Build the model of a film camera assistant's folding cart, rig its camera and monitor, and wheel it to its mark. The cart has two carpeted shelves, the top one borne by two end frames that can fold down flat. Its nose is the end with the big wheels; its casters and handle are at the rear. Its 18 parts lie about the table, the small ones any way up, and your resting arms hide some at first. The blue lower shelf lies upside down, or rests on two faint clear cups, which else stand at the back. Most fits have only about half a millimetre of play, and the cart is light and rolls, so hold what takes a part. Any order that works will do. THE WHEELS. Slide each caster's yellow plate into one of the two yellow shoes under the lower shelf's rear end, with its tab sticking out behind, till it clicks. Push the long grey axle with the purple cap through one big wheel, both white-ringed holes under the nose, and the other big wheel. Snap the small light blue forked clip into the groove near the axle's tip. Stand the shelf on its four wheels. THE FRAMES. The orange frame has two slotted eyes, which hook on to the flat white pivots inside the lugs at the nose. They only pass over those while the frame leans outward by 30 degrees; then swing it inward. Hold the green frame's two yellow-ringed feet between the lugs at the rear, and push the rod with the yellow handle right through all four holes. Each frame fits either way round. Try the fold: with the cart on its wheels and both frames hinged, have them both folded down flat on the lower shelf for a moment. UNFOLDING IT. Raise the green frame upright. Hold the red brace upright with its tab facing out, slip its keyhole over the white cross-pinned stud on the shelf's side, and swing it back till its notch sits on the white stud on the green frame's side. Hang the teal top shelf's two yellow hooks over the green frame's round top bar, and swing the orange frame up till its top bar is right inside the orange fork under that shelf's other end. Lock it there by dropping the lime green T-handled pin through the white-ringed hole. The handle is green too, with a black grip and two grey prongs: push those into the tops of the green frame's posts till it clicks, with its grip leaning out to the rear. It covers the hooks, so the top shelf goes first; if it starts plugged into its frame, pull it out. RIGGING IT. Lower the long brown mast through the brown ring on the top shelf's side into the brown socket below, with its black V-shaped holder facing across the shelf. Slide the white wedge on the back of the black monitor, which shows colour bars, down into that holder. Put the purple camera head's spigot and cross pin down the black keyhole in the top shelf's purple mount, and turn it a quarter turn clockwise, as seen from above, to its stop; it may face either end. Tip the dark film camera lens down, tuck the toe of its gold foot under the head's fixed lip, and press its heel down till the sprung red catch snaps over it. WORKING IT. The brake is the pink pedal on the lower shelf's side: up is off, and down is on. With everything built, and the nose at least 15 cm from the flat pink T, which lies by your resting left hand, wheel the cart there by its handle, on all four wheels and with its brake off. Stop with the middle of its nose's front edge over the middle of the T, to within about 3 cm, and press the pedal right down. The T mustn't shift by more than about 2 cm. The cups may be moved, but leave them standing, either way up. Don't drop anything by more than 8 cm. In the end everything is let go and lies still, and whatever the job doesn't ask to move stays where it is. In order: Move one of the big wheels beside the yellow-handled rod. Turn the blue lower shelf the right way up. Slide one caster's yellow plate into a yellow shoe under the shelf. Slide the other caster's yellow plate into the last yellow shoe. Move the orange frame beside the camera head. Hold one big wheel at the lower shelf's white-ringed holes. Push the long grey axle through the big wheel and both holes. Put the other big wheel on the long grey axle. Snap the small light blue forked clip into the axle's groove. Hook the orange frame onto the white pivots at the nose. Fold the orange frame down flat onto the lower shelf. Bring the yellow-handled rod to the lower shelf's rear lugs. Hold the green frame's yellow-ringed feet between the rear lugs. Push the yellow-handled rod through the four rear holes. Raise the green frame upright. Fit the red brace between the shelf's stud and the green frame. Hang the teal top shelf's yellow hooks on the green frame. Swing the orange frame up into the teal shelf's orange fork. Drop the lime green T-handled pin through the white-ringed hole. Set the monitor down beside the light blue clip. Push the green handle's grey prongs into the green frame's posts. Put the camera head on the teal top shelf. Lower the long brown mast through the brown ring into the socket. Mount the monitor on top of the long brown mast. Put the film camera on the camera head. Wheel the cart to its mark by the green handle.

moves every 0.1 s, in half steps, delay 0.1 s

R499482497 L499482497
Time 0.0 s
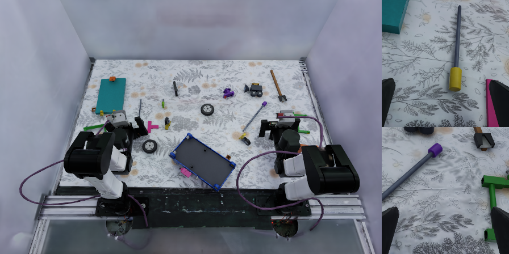C560 R588715380506515599599488496092 L435718384491520597598483513092

R501466494 L501464494
R500426489 L500422489
R501396487 L500390485
R496382489494500499500 L503378484493500501500
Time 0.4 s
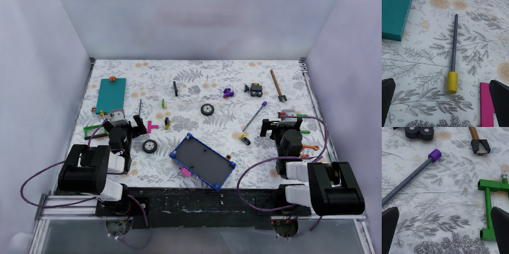C560 R588704378506510599599488495092 L435706383491515599598482512092

R495386487484500502500 L504388480481502503500
R488408488466500503500 L508414482463504504500
R482420490457500503500 L507432483453504508500
R471422496451500507500 L514432488446506509500
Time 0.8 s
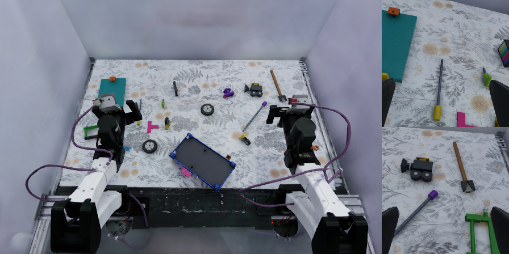C560 R587679379505509599599489496092 L435680383491513599598482511092

R464416498450502509500 L517424490447508512500
R462414501450504511500 L525416493446512514500
R464412502448504510500 L525416493446514514500
R464410502448506510500 L525418493445514516500
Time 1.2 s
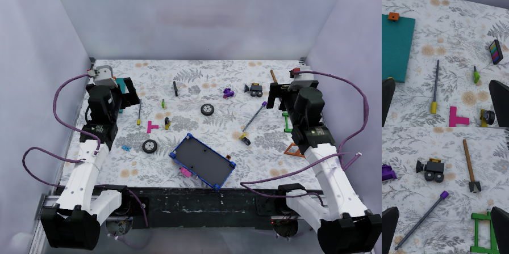C560 R580661382502528596600492500092 L438659386494529595599488510092

R463410499447506512500 L526416491445514516500
R464410493450506511500 L527418488445516516500
R464416489451506512500 L526420485448516515500
R474444480456506507500 L520446478452512514500
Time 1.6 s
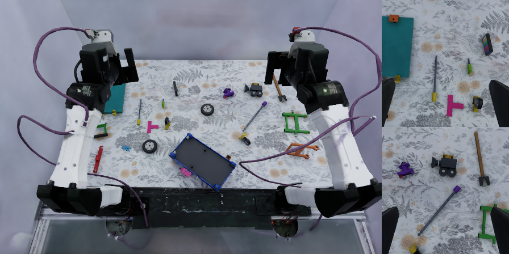C560 R573641388500546589600497501092 L443639391498545589600494506092

R481466474461504505500 L515470470458510512500
R494498465469504502500 L509506465466508509500
R500510465478504501500 L502522464473506508500
R500512470487504501500 L500526470481504505500
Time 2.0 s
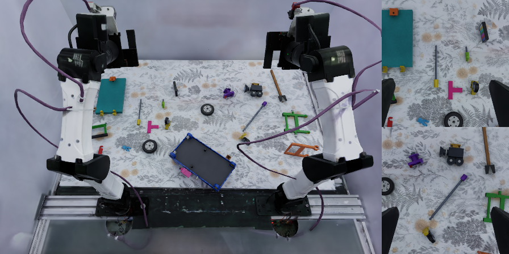C560 R571637387501558582600499500092 L445634390499557582600498503092

R498502480495502502500 L500514480489504504500
R497492488 L502502490
R497488492 L502496494
R496488494 L503494497
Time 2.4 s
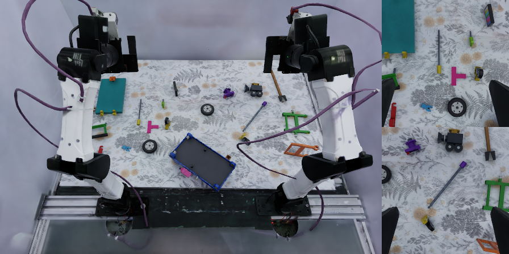C560 R571639385501561579600499500092 L444636387498561579600500502092

R498486495 L504494500
R499488497 L504498502
R503490497 L503502503
R503494497
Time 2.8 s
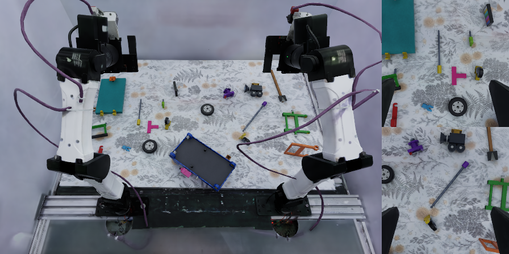C560 R570638385500561580600500499092 L445635387499561579600500501092

R503496499
R503496499
hold
hold
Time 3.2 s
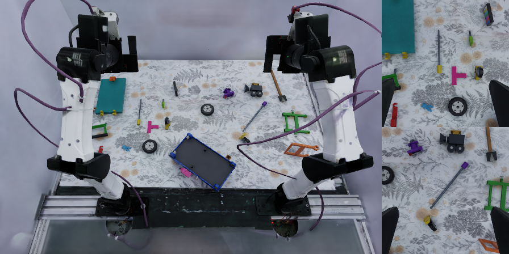C560 R571637385501560580600500499092 L445635387499561579600500501092

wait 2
L512514503
L525528507
L544548510498498499500
L551550513502494496500
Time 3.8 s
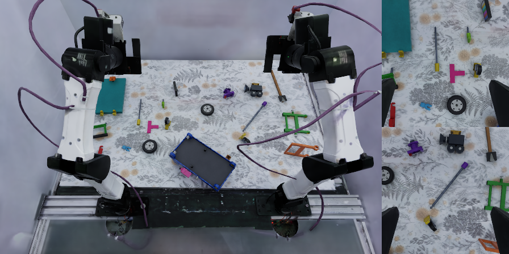C560 R571637384501560580600500499092 L450642388502565576600501497092

L548540514508490497500
L545538517511488496500
L544536519511486496500
L545538522511486494500
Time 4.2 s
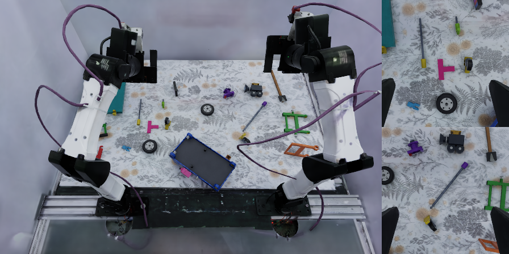C560 R571637384501560580600500499092 L460653389502567574600502495092

L529522519511486494500
L531526520511486496500
L533528519511486496500
L546546520508486497500
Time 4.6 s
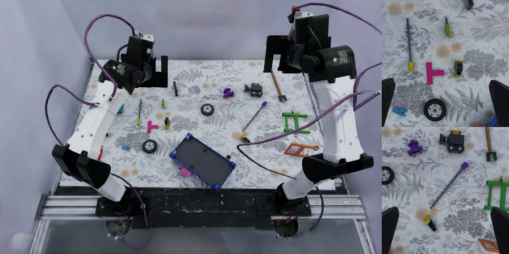C560 R571637384501560580600500499092 L467659391502566575600501496092

L534540517506488496500
L534542523506486496500
L535548526504486495500
L547560527503486497500
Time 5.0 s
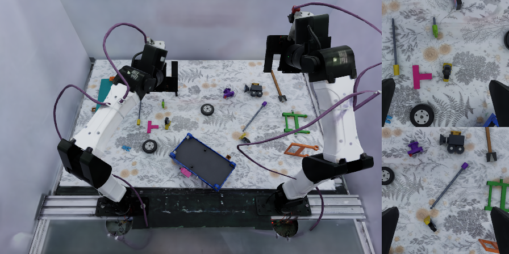C560 R571637385501560580600500499092 L474666392502566575600501497092

L539552521501488498500
L536552522503488499500
L536550522503486497500
L545560522503486499500
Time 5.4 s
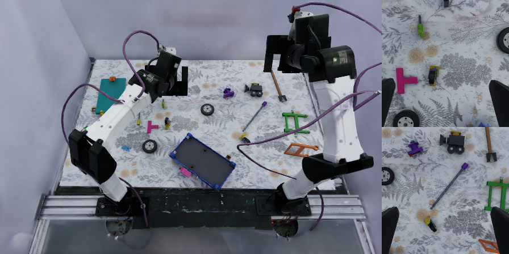C560 R571637385501560580600500499092 L482675394502567574600500497092

L535552520503488499500
L535556520503488499500
L532554521503488499500
L544558524503486499500
